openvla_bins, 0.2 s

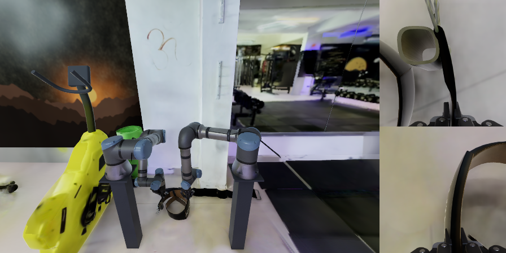R -15 676 1330, 9 99 7, -99 8 11, 13. L -259 694 1406, 5 94 33, -90 -10 42, 8. Camera 1212, -2 -94 -34

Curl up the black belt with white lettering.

127 126 133 128 124 127 1 128 130 123 128 113 123 0
